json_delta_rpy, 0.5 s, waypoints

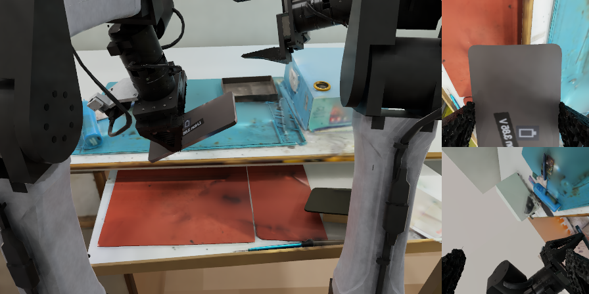R 463 -60 265, 29 91 -31, -60 -9 -80, 94. L 340 63 145, 11 -20 -97, 99 -2 12, 75. Camera -149 -11 522, 76 0 -65, -2 -100 -2

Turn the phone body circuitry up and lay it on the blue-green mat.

{"right": {"position": {"x": 5.4, "y": 9.2, "z": -7.5}, "rotation": {"roll": -0.3, "pitch": -0.6, "yaw": 0.1}}, "left": {"position": {"x": 110.6, "y": -39.9, "z": 87.6}, "rotation": {"roll": -32.2, "pitch": -28.4, "yaw": 0.2}, "grip": 0.68}}
